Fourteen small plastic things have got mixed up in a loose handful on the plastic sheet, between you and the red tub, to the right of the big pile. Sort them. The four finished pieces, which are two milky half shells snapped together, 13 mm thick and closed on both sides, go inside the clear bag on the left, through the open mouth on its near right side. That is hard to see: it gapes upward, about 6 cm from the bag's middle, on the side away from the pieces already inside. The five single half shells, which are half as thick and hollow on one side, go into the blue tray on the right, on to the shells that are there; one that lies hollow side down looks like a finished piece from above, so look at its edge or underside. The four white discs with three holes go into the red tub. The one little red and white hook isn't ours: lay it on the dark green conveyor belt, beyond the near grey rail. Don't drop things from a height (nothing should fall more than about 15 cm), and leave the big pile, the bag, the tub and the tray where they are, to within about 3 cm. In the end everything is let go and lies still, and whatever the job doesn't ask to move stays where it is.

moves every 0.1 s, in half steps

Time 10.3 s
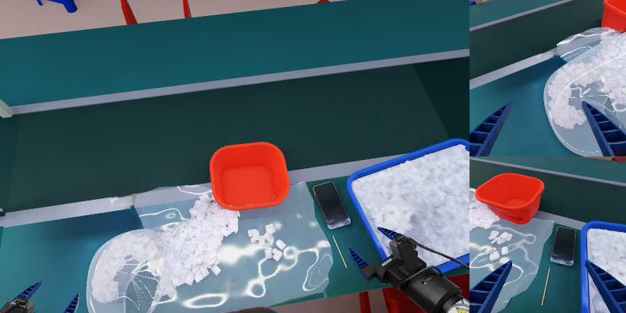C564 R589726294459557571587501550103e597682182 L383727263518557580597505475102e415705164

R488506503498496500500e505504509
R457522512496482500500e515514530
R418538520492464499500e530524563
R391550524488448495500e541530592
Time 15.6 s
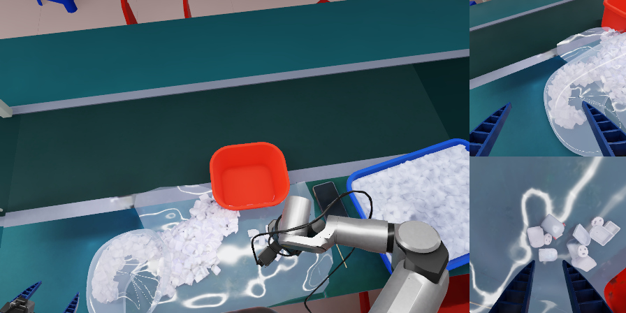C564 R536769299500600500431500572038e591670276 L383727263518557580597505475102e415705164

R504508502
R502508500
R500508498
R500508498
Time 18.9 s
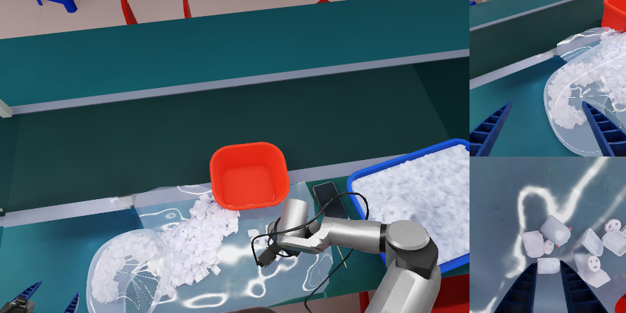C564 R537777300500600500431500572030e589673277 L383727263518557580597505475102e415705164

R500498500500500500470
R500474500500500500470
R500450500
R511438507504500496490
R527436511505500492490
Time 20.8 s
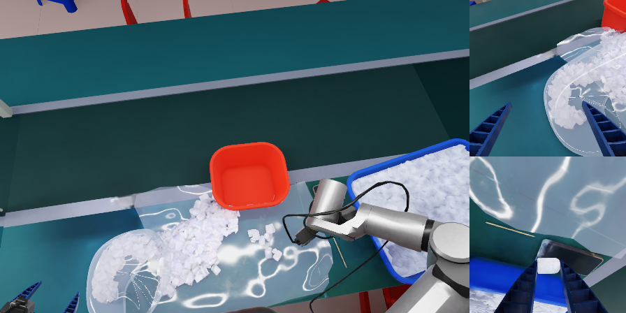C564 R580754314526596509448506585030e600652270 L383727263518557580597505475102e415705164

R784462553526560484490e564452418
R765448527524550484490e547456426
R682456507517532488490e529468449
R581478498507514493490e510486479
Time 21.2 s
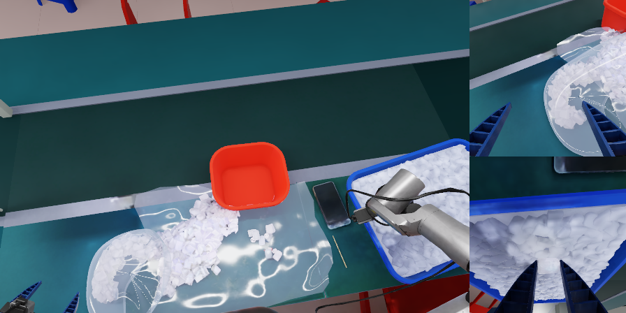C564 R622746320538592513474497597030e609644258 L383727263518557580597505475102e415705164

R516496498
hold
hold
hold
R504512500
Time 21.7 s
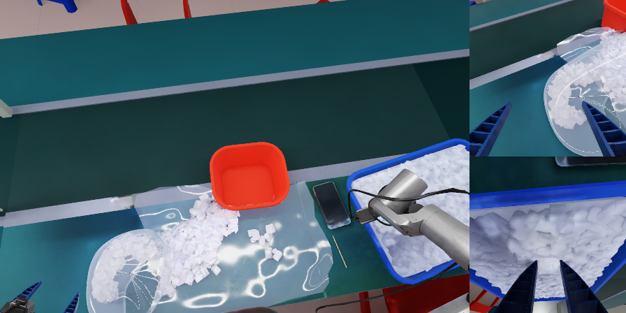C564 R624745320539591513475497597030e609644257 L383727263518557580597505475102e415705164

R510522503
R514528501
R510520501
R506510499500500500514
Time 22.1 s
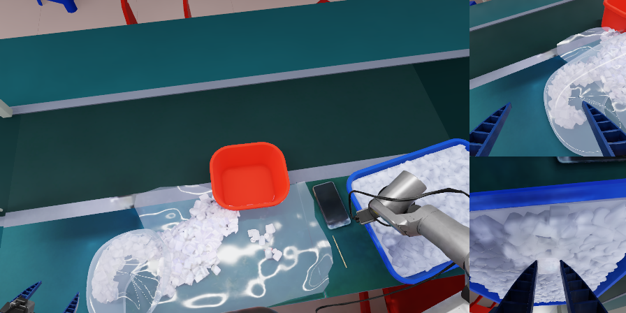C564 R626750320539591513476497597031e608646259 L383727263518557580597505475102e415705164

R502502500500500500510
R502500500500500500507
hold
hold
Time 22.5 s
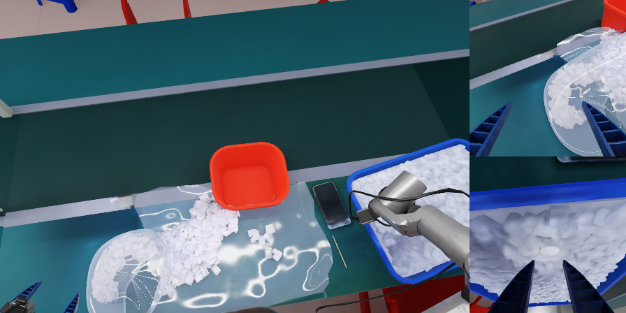C564 R626750320539591513475497597040e608646258 L383727263518557580597505475102e415705164

hold
R494482497
R488464495
R490442499501502510489
R492430501498502518489
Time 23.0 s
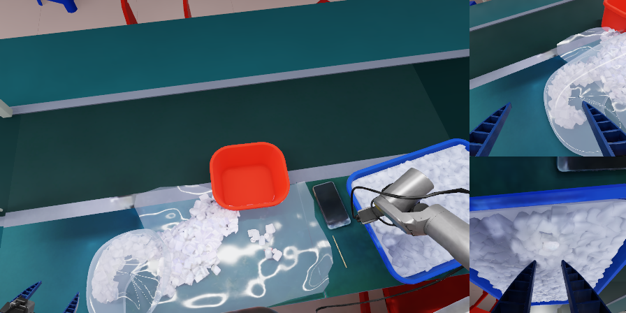C564 R623743319534594511476497597032e609642256 L383727263518557580597505475102e415705164

R503448506501502510494
R503480508
hold
hold
R479508506498492502500e497504508
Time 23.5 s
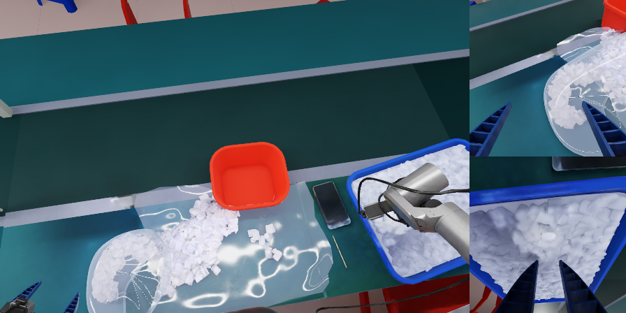C564 R623738320531594512476496597029e609641255 L383727263518557580597505475102e415705164

R426534519491470507500e489520527
R351568530483440512500e477540554
R282592528478416518500e461556575
R238598509478400524500e446566581
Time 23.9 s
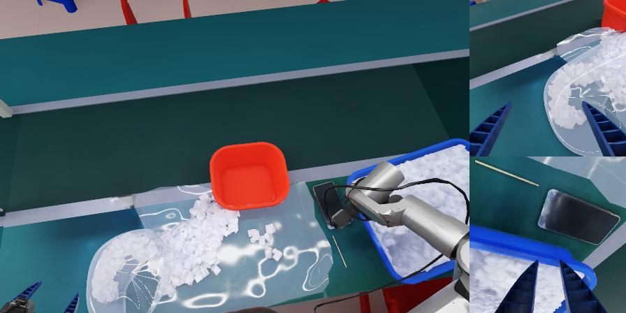C564 R590753324516598511434503575029e604649265 L383727263518557580597505475102e415705164

R220588484479392526500e434570580
R227572458482396524500e427568571
R252552442486408525500e426562559
R307532440492426521500e438548542
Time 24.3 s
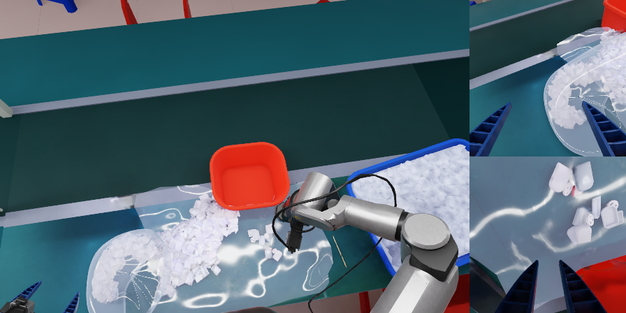C564 R539766315494600502401494514029e591661278 L383727263518557580597505475102e415705164

R384516457497456514500e462528522
R452504481497482506500e483512510
R490500499
hold
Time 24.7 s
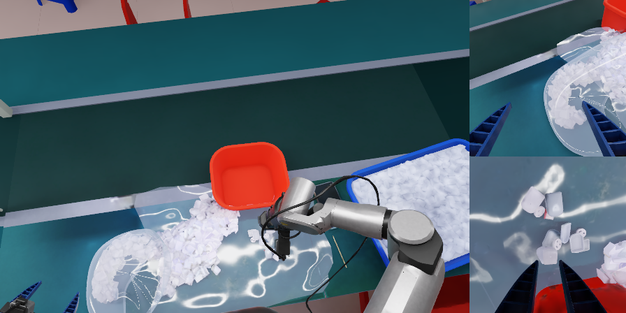C564 R529767312489599500401489500029e586665281 L383727263518557580597505475102e415705164

hold
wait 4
R496510500501498488500
R492522501500496476500
R488526499500496484500
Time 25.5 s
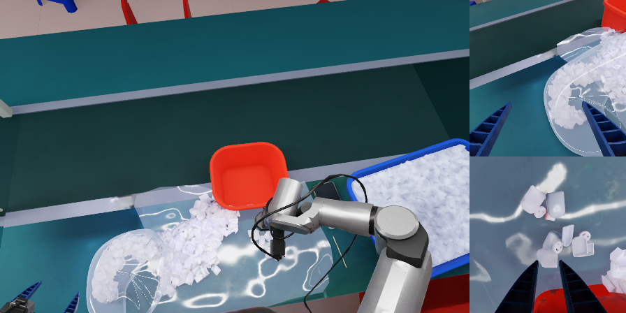C564 R528770312499600500400499499029e581666284 L383727263518557580597505475102e415705164

R496526502
R504522500
R502520496
R502514498
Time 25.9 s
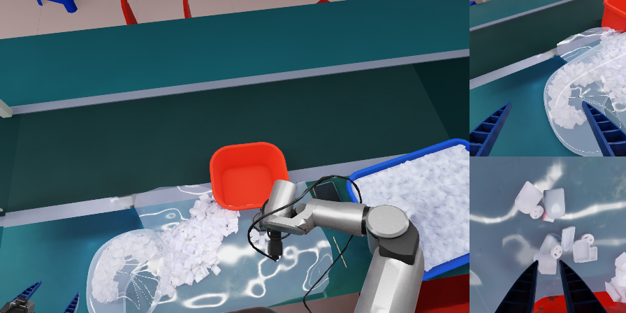C564 R527774312500600500400500499029e578669284 L383727263518557580597505475102e415705164

R502510498
R502506498500500500471
R502504498500500500471
R502502498500500500480
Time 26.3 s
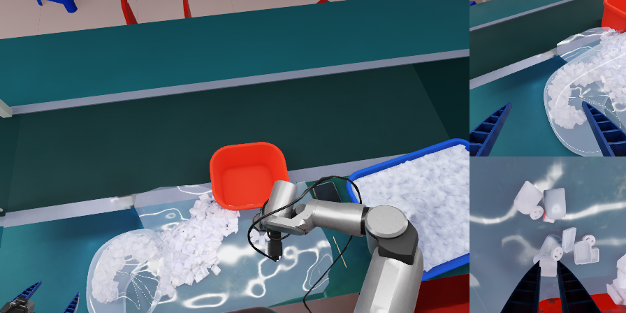C564 R527774312500600500400500499021e578669284 L383727263518557580597505475102e415705164

R502502498500500500480
R502502498500500500480
R494474495502498500490
R485444491502494502490
R452430479505482509490
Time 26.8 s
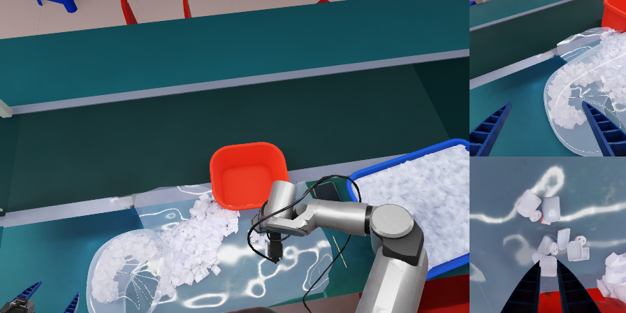C564 R526770310500600500400500497021e579667284 L383727263518557580597505475102e415705164

R427432469509474511490
R414436458511468513490
R413436460511468513490
R414438456509468513490
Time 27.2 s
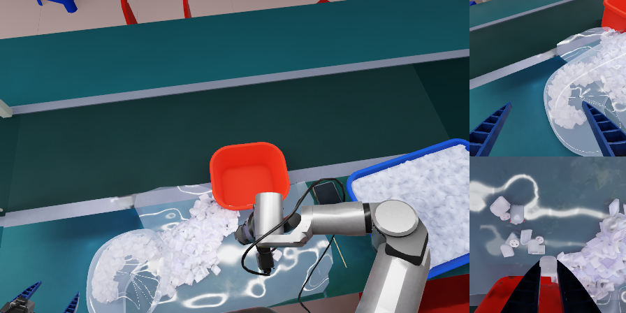C564 R511757303491599505403492477021e578662286 L383727263518557580597505475102e415705164

R412438457509468515490
R412438457511468515490
R414436458511468513490
R412436454511468513490
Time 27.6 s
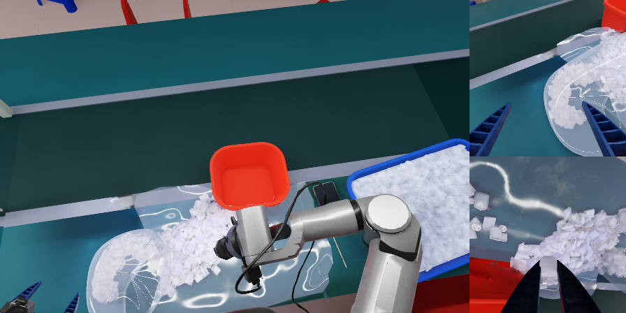C564 R491743292478597509413485453021e571658289 L383727263518557580597505475102e415705164

R412436455511470513490
R412438455509468513490
R412438455509468513490
R414436458511470515490
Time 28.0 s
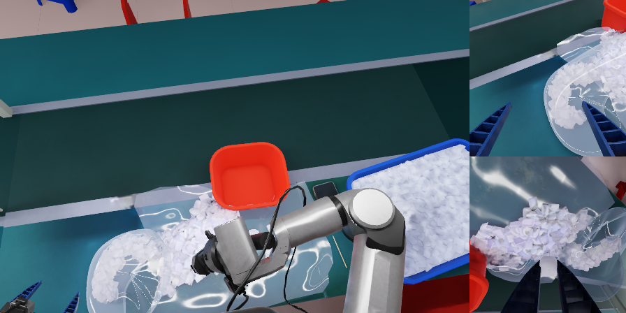C564 R476733284469595509425481436021e563655291 L383727263518557580597505475102e415705164

R414436456511468515490
R448462473505480509490
R481486492
hold
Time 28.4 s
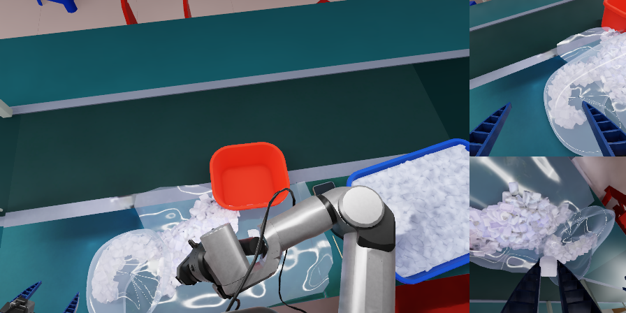C564 R465725279462592508436480426021e556653292 L383727263518557580597505475102e415705164

hold
hold
R492506499502496500490e490504501
R468526497508486501490e474522502
R443556491514472503490e450546501
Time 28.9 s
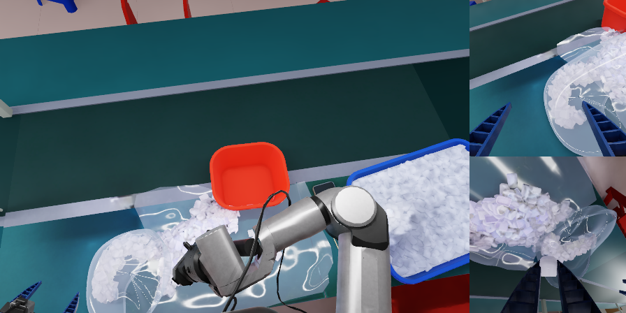C564 R460728279460591510443483420021e552656292 L383727263518557580597505475102e415705164

R424584477518460504490e434566496
R415602464522452502490e423578487
R411606445526446502490e416582478
R414598434526446504490e421578468
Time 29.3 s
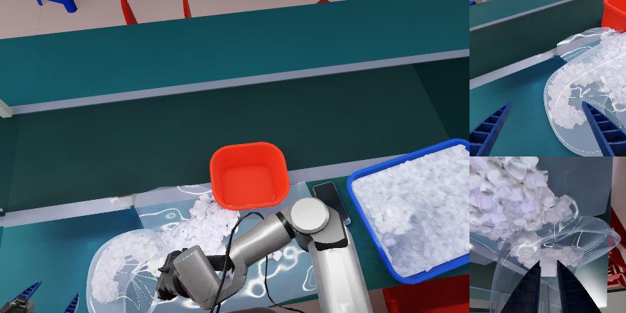C564 R442747272453587511476499403021e537670289 L383727263518557580597505475102e415705164

R426584429526450504490e431568463
R444564438522460504490e447552467
R466540455512476503490e468532477
R488516481504492500490e487514491
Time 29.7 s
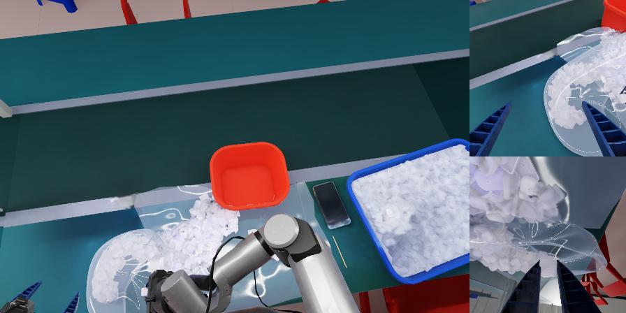C564 R432757261448585510500511401021e528679284 L383727263518557580597505475102e415705164

R500504496
hold
hold
hold
R494510501
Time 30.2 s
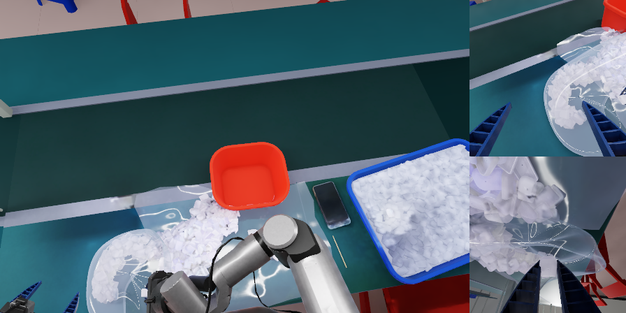C564 R431758261448585510500512401021e527680283 L383727263518557580597505475102e415705164

R488522503
R486528503
R486528503
R486526503
